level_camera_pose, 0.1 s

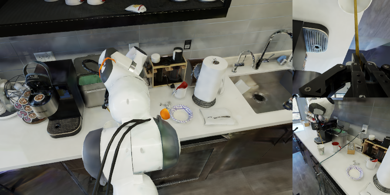R -219 719 622, -55 81 -19, 33 0 -95, 6. Camera 1008, -1 73 69, 100 1 0
R445680405445581481533500405006

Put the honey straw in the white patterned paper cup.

R435683400440577480533500405000
